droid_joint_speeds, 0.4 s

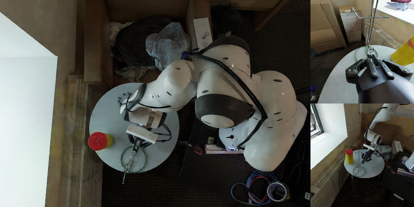R joints -18 38 24 -134 87 140 12, 441 212 7, 9 82 -57, 99 -11 0, 15. Camera 370 111 1011, 4 -15 -99, -96 -29 0

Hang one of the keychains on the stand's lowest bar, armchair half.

[0.00, 0.00, 0.00, 0.00, 0.00, 0.00, 0.00, 1.00]
